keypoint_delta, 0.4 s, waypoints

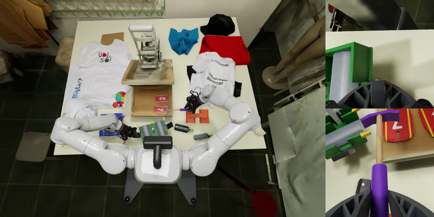R 159 1136 372, -57 81 -16, 6 24 97, 19. L -208 1234 187, 62 73 -28, -78 57 -24, 10. Camera 1343, -1 95 32, 100 1 0

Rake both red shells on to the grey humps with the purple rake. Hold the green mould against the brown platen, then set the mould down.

R497498514502505518500496481 L500500500508494502492506498
